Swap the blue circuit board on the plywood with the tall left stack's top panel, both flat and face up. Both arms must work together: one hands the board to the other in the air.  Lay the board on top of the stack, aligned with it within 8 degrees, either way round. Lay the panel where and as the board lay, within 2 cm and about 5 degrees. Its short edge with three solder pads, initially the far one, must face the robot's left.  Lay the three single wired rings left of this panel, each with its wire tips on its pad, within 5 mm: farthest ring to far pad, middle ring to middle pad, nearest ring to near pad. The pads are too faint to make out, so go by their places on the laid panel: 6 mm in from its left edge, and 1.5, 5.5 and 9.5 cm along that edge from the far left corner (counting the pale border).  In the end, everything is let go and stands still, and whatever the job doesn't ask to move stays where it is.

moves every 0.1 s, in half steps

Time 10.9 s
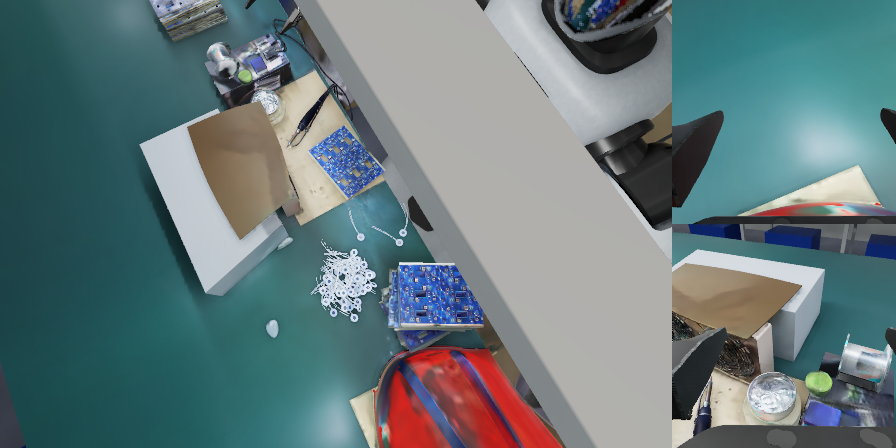C576 R457674400440531427423501564099e579690427 L506676180421561494494501600098e650634216

R502516486518496504495 L490500515486512498500
R505530471536494508500 L481500531470524497500
R513544449549482514491e534448554 L472500549461534495494
R517556435558474517493e535430572 L470502554454540494494
R524566432558462514489 L471500557451542492492
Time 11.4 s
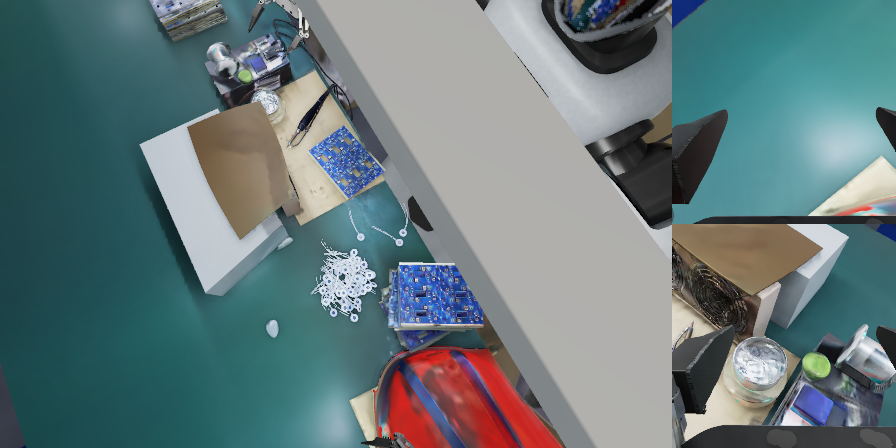C576 R458684392444552436417469547089e583681437 L501678188422562494520534592093e648629214

R528560427550452515492 L476504555451542490495
R526560437544450514489e466434577 L477502558450544489493
R526556440541448513493e454426582 L479504554450544489495
R528556447540444510489 L483504554451544490493
R528550449537442511492 L488506549451544490495
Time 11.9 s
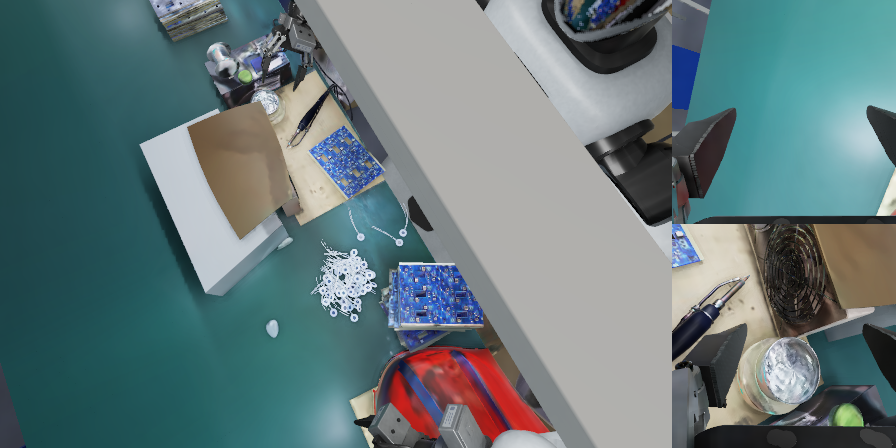C576 R462697377466571439415449488074e571666454 L498679199425566494554566552083e643622211

R525548457537444511489 L490506549451544490493
R526546459535442510493e401420555 L491506547451544490495
R525540461534440512489e390408550 L495508544453546491493
R528542469537440511492 L497508543454546489495
R529536472535440510489 L500506542454546489493
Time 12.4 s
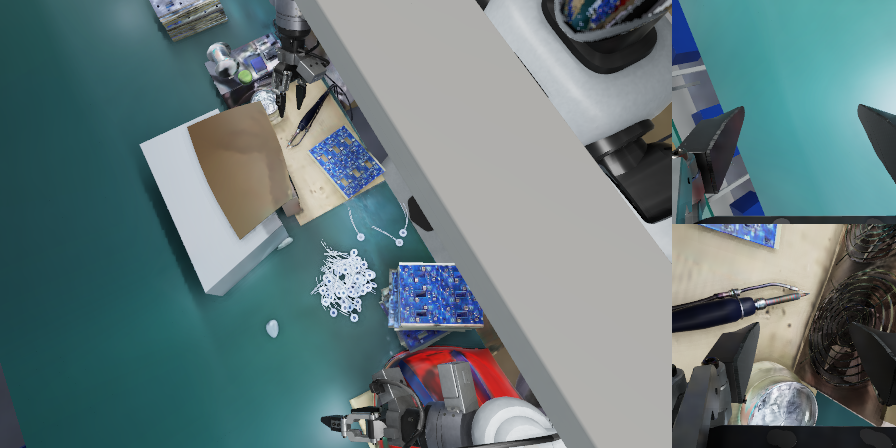C576 R467706367487587453443454432059e544646464 L497681206428570493570571492074e640616209

R525532474535442510493 L501504545453550491495
R526530479534442512489 L506508543456550490493
R527526480532440511492 L507508541458550491495
R531524481532438511492 L508506539460552492493
R531524486534438512500 L509506542462550491495
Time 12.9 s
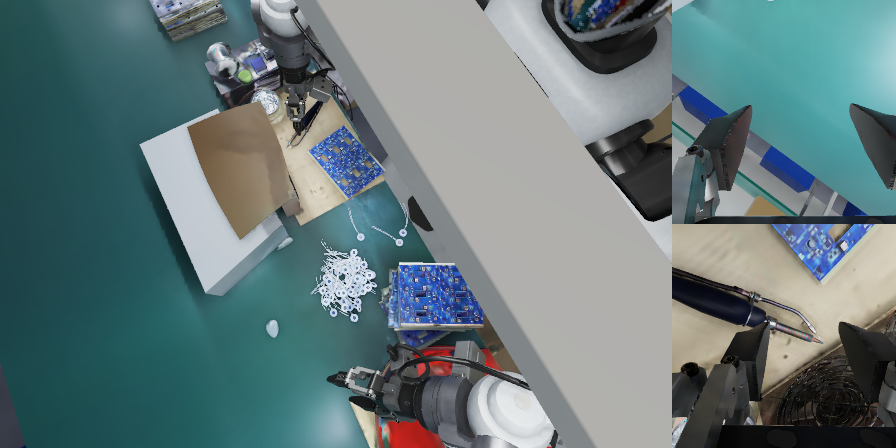C576 R473712360495597477494476403045e512621459 L498682213432573497557550435064e638613209

R539524488532438511500 L513506542462552491493
R542522491529438509500 L516508545463556489495
R545518493523440507500e427442425 L519508544468556489493
R543516494520444505500 L520506543469554490495
R539512492513454502500 L524506542468554489493
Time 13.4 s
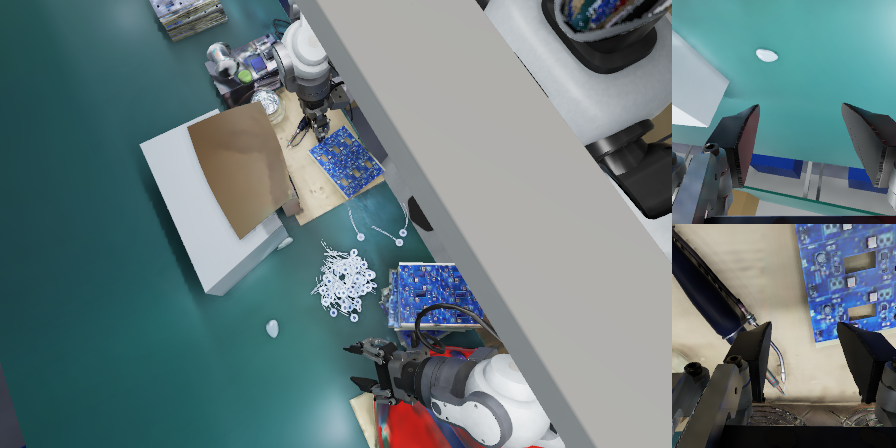C576 R483717356494600496546499411044e490601441 L502683223440580505517519403055e635608209

R534510494509462500500 L527506546468558487495
R526506497504474500500 L530508545470560484493e461372521
R519504498503482499500 L535506534468558483495
R510502498501492498500 L534508536469556481495
L537510540470554479500e440390538
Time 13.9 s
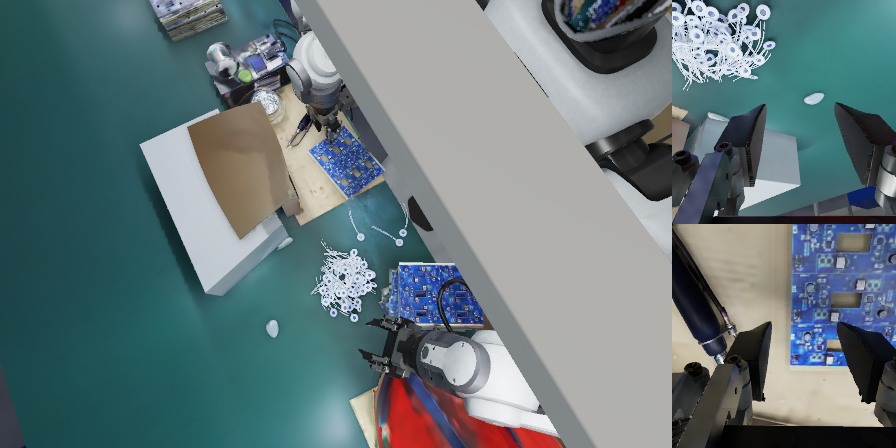C576 R488718355495600499561502421044e486599435 L508684234457590509463492407046e625584214

L535508539471554477500e429378552
Re499484493 L537508533471554477500
Re498480490 L536508532471556477500
L538508536472556476500e414396588
L537506535470554475500e407394607
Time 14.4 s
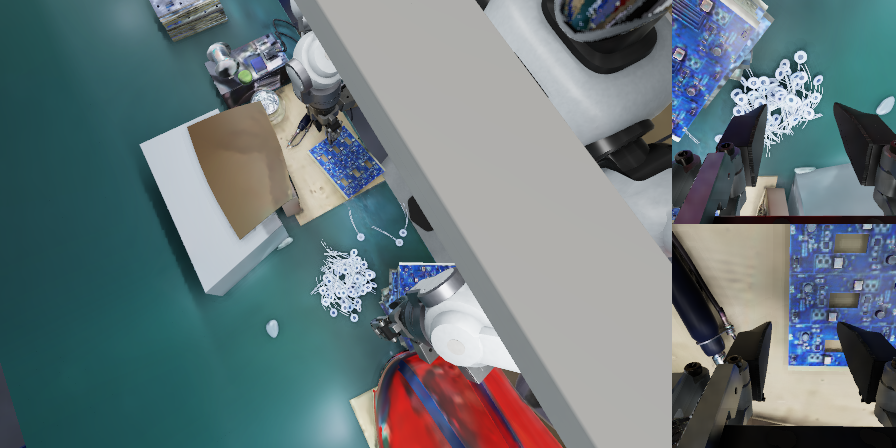C576 R488718354495600498561502421044e486597434 L515685244480598500420484442046e605558231

L539508525468552474500
L538510531470554475500
L537510533470554475500e428454592
Re499480488 L536508532474550476500e437464585
Re499480488 L533506524475546477500
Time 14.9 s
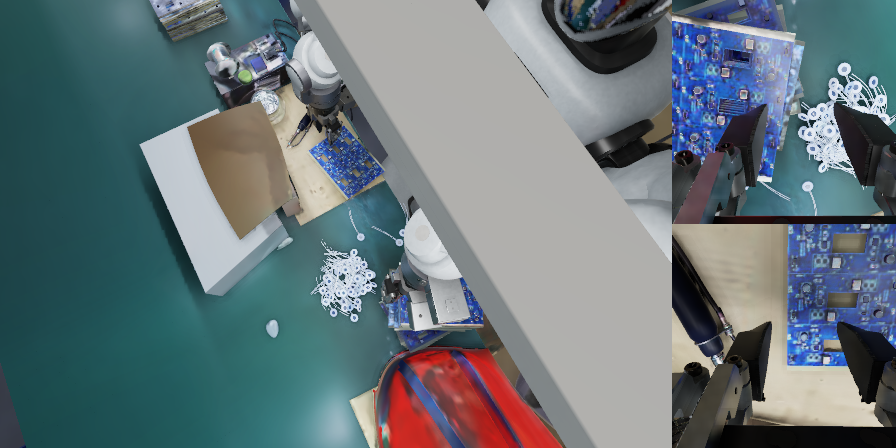C576 R488718354495600498561501421044e486595433 L524687252497597477401495489046e588545252

L522506519484532483500
L515506514491520491500
L508502506495510496500e495506487
L505500504e500508480
hold
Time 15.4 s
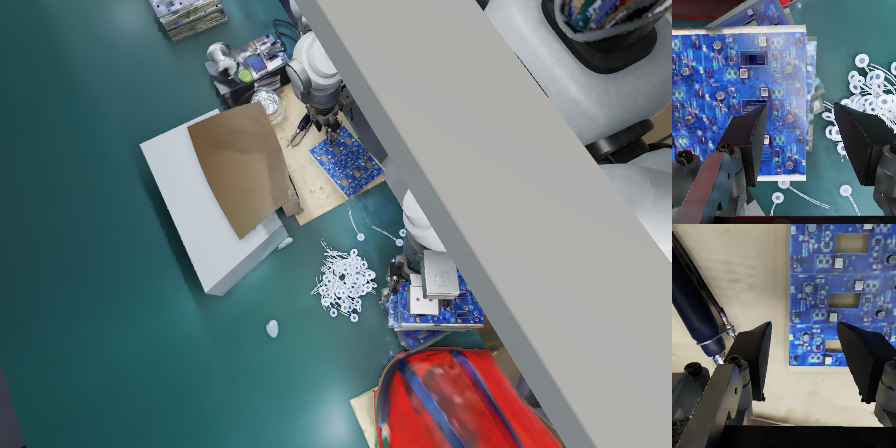C576 R488718355495600498561502421044e486595433 L527688255500596471400501502046e583544255

hold
hold
hold
R513512502 L509516500
R524524505 L517530501
R526528506 L519536502
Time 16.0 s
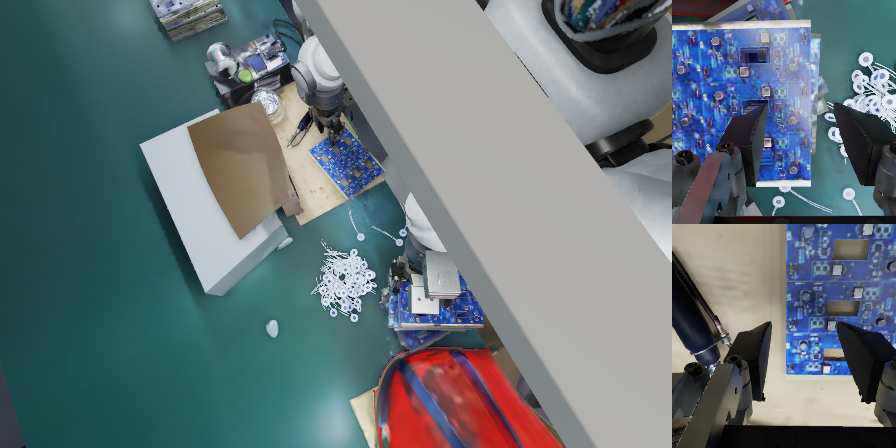C576 R490721355494600498561502421044e485595432 L528692255499596471400500502046e581546254

R514524504 L511534501e475518479
R504520502 L505526498e480516482
R502518501 L504518502
R502514501 L502512501
R502512501 L502512501
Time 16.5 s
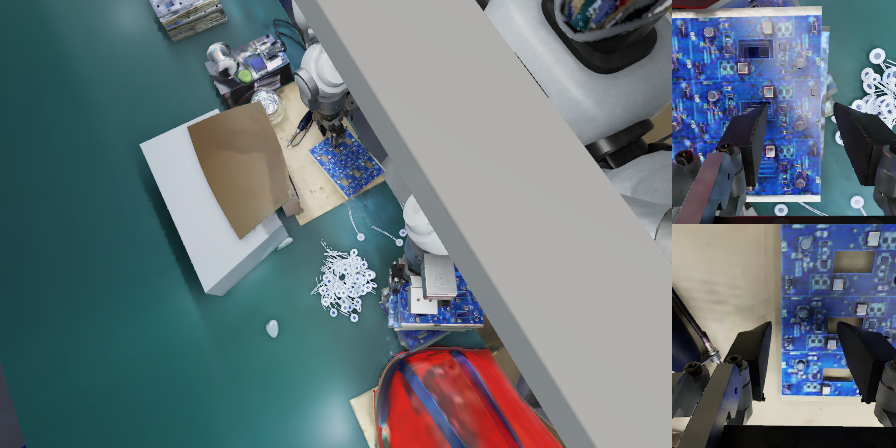C576 R491725355495600498561502421044e483597430 L528697255500596471400501502046e576549251

R502506501500502500460 L502508501500500500460
R502502501500502500460 L503502499500500500460
R504500502501500498467 L503500499500500500467
R504500502501500498471 L503500499500500500471
R502500501500500500471 L501500498500500500471
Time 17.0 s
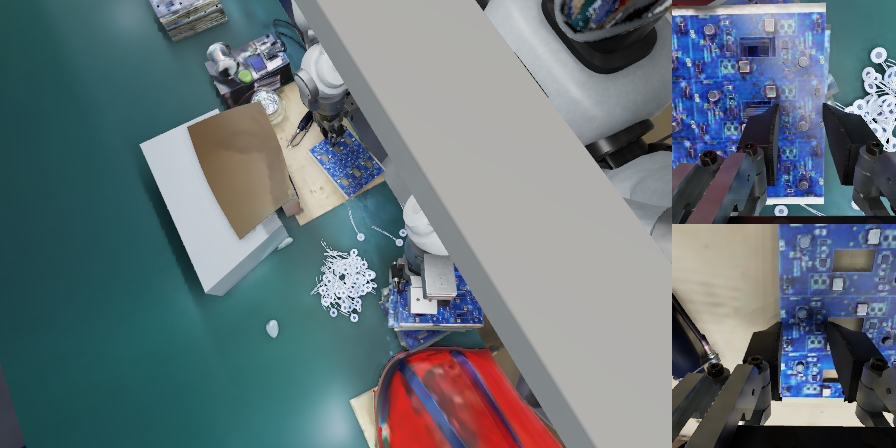C576 R491726355495600498560502420030e483597430 L528698255500596471400500502030e576549251

R502500501500500500471 L501500498500500500471
R500494500 L500494500
R500486500 L500486500
R498474499 L500474500
R499466497 L499466502
R499464497 L497464501
